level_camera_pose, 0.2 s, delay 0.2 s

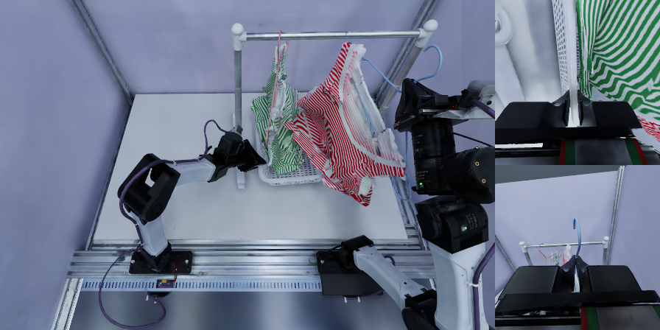R 294 359 380, -1 -39 92, 100 5 3, 4. L 33 859 520, 64 56 53, 66 -75 0, 14. Camera 951, -2 86 51, 100 2 0
R573590345499461592600505503004 L508715380564556553566425500014

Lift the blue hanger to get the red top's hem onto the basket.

R573596346505462592600505497000 L508715380563557553567426500000
